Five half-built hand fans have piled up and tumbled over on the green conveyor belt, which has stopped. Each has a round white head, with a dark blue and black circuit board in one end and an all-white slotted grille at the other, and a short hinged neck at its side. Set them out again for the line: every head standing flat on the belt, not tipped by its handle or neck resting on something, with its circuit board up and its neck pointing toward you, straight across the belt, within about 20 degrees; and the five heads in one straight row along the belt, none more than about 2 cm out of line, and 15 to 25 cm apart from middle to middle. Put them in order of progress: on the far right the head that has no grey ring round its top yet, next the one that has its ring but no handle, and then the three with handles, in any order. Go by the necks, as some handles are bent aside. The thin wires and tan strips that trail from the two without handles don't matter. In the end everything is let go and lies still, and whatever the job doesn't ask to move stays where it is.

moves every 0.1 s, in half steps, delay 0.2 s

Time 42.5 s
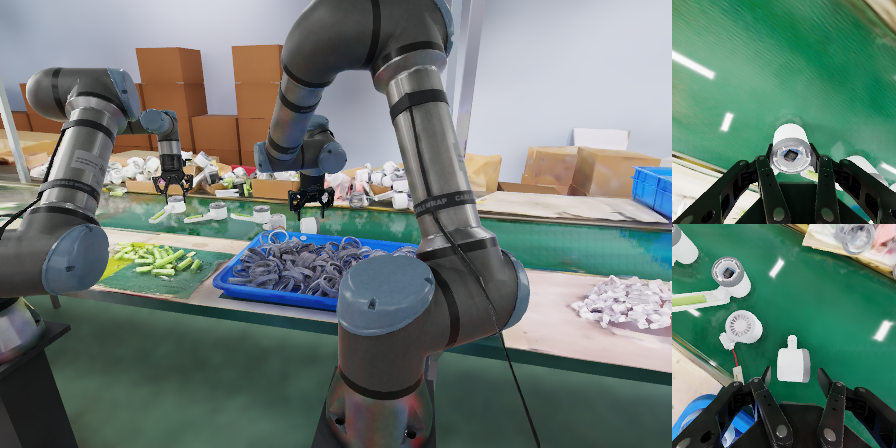C521 R480604529492596525595500532074 L352606579508597475595500531057

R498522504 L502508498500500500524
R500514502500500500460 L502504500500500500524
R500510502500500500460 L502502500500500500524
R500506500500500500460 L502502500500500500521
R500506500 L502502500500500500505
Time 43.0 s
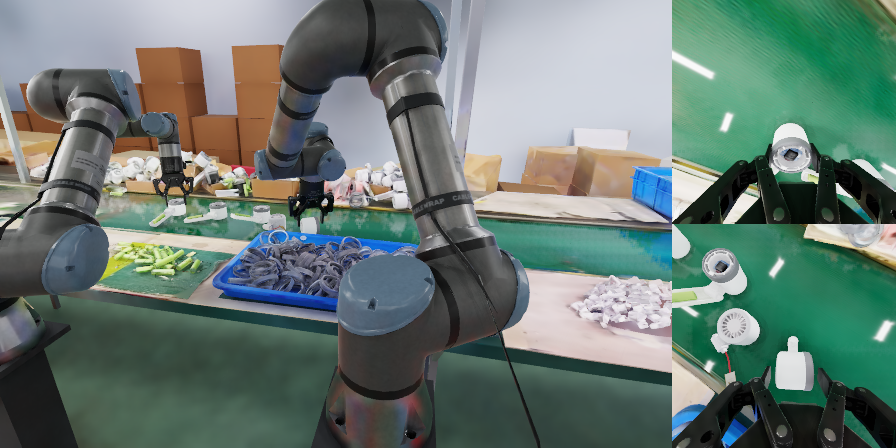C521 R479607530492596525595500532074 L352607578508597475595500531075

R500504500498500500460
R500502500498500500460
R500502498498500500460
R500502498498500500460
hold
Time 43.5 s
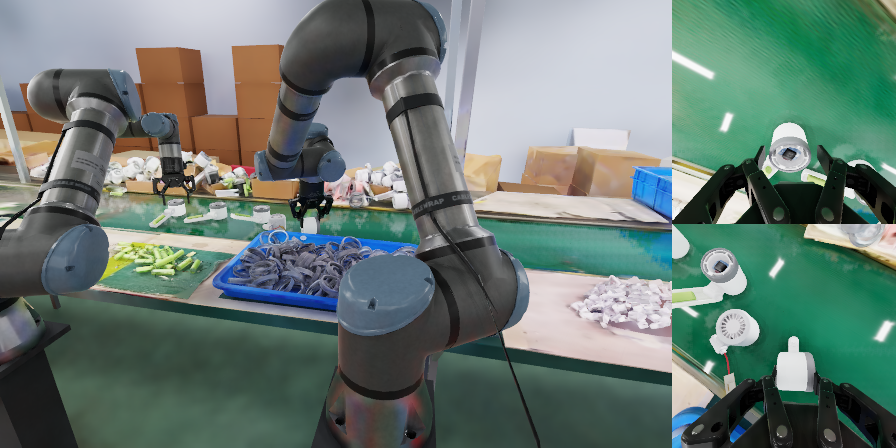C521 R479607530491596525595500532051 L352607578508597475595500531080

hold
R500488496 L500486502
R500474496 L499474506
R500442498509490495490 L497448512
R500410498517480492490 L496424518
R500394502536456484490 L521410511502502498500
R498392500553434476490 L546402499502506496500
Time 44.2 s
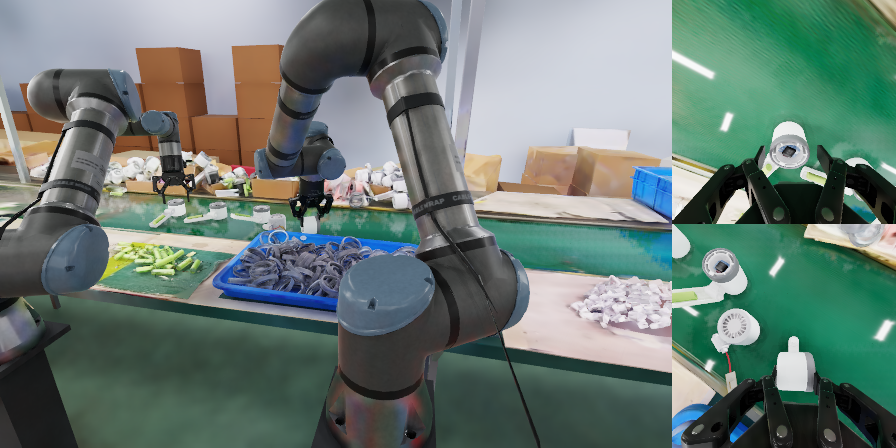C521 R479602530492596527594498535051 L352602579508597475595500531080

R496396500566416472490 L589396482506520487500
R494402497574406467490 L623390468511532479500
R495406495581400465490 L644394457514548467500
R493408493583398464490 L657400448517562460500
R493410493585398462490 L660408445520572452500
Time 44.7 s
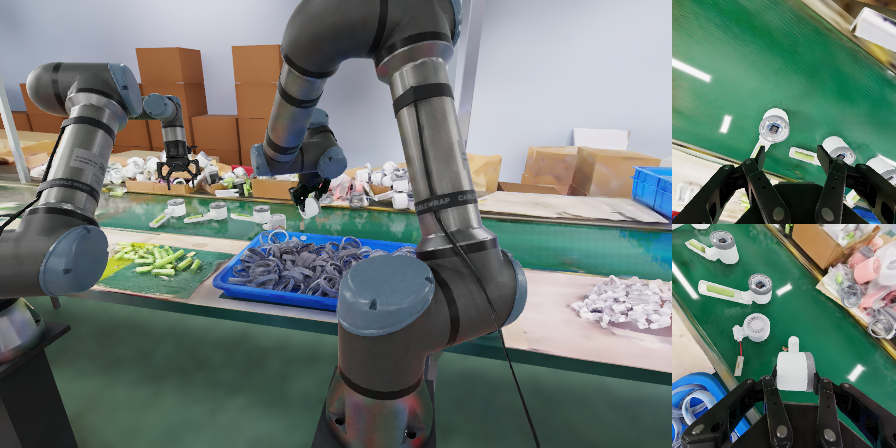C521 R479589531489586550573473562051 L363589578511597477597494522080

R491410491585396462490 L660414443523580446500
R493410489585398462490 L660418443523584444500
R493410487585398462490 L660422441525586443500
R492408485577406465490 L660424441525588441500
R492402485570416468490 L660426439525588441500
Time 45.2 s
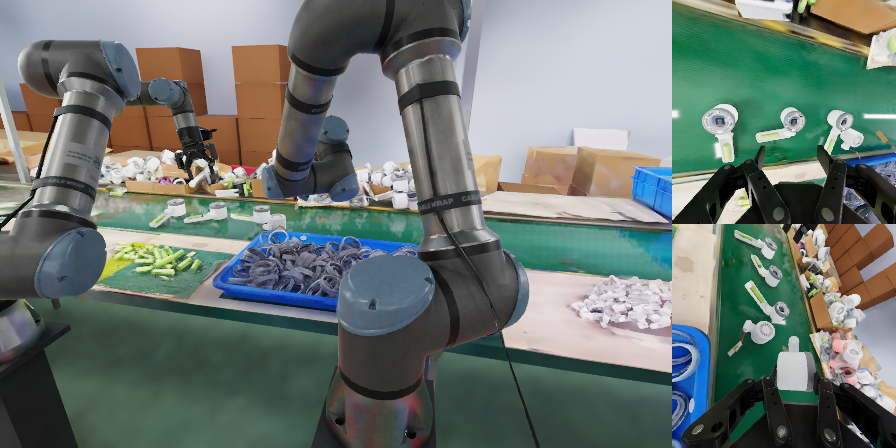C521 R477576530468562572526433570051 L387577569528593478593468482080

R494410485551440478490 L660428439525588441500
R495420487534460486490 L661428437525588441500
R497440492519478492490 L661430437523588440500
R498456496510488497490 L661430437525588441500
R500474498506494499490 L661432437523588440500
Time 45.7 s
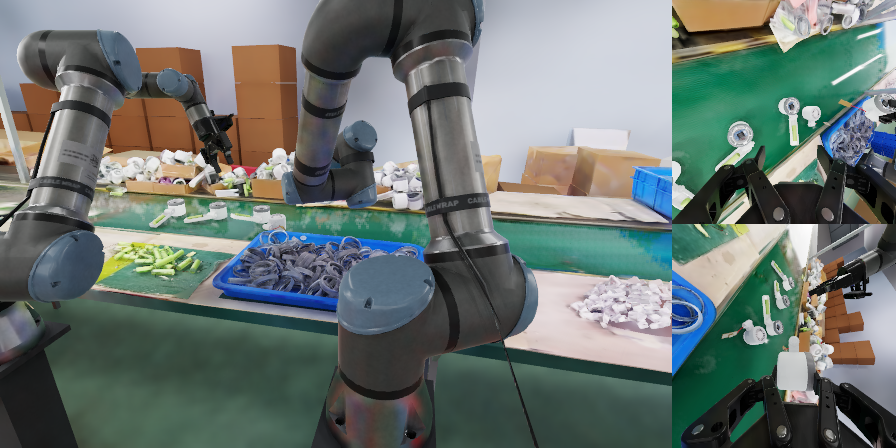C521 R476563528449546573495414551051 L414566559546584471556447436080

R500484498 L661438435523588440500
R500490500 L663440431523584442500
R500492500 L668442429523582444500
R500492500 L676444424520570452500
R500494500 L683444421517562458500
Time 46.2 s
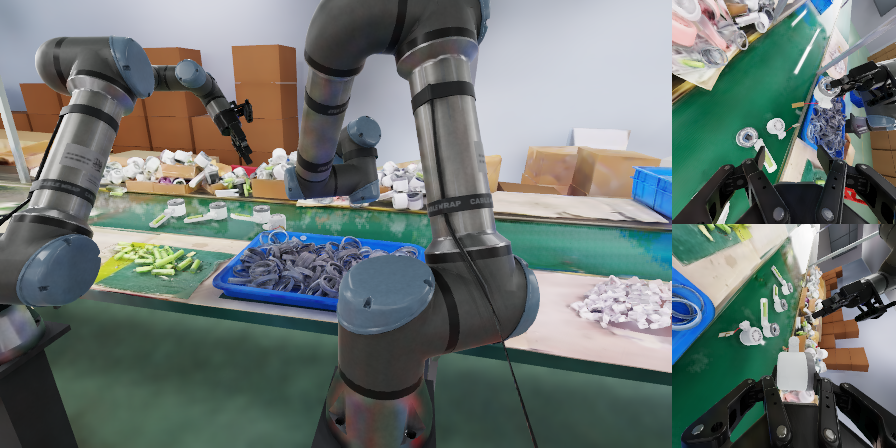C521 R476561528448545572493413549051 L436557550554573459510446417080

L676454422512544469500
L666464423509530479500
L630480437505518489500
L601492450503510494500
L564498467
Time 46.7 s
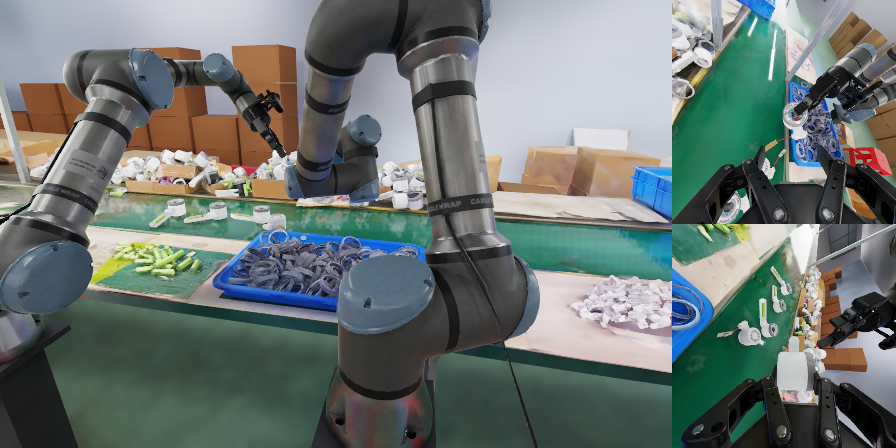C521 R476560528448545573493413549051 L462551539554567450479453414080

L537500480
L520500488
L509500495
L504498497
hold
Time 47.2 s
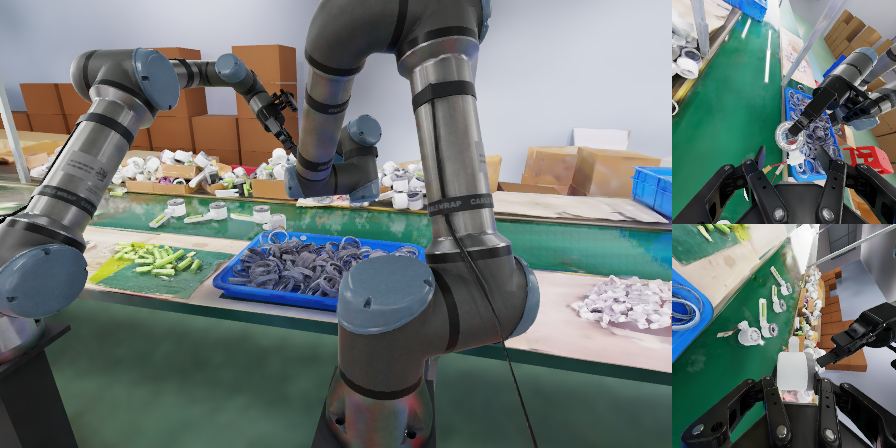C521 R476560528448545573493413549051 L470551535554567449477453415080

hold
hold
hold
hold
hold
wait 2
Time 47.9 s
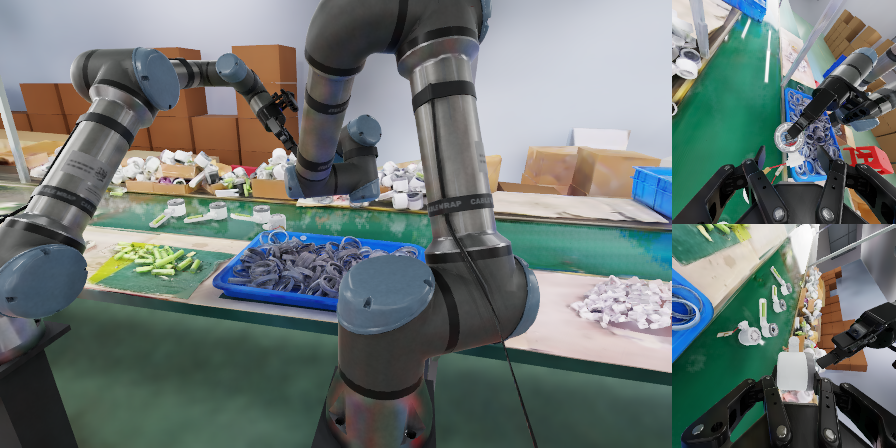C521 R476561528448545573493413549051 L470550534554567449477454415080

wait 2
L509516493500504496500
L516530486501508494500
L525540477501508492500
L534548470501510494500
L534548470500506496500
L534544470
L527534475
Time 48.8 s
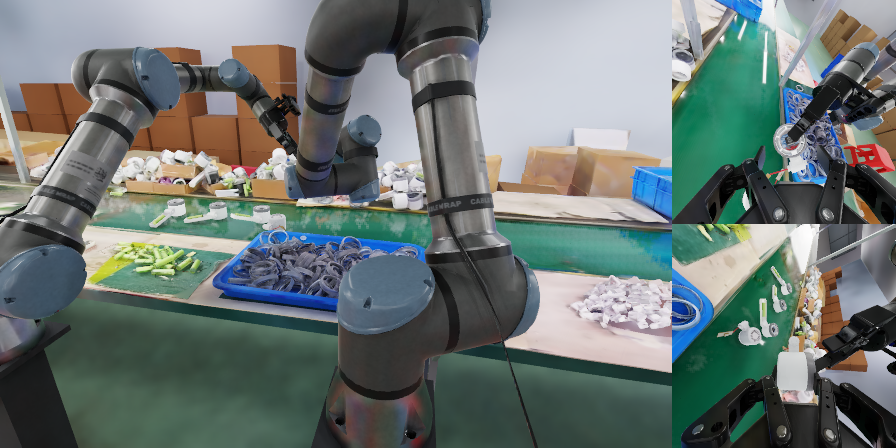C521 R476561528448545573493413549051 L473556531554565447472455415080

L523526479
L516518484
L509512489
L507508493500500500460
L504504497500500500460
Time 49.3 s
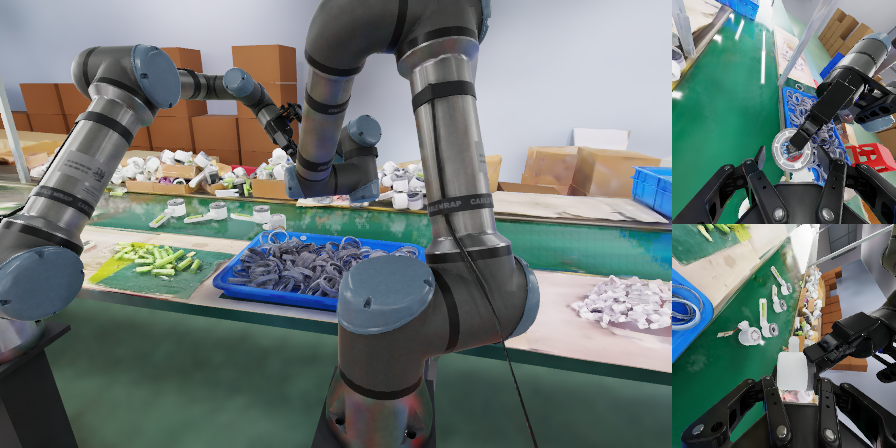C521 R476561528448545573493413549051 L476560528554565447471455415080

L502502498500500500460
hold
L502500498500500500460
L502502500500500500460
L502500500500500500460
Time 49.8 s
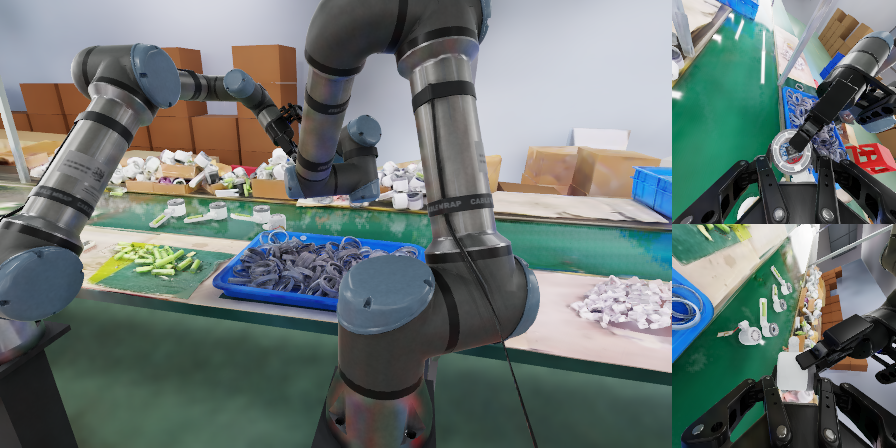C521 R476561528448545573493413549051 L477560528554565447471455415057

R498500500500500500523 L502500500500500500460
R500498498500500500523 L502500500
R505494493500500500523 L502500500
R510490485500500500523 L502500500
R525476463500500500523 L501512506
